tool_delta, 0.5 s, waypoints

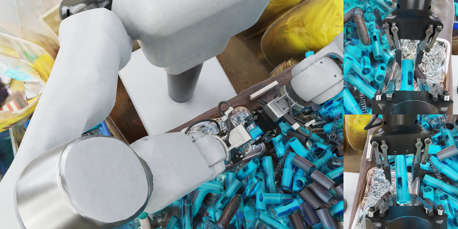R 200 832 50, 47 87 14, 51 -14 -85, 28. L 227 832 67, -27 90 -34, -57 14 81, 44. Camera 973, 0 99 16, 100 0 0

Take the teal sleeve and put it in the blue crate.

R500500500500500500472 L499500479500500500506
